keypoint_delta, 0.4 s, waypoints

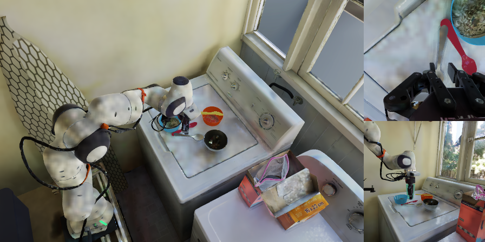R 27 1095 757, 8 100 -4, 12 3 99, 31. Camera 1178, 0 80 60, 100 0 0

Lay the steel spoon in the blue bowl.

R506508502493502513497498504
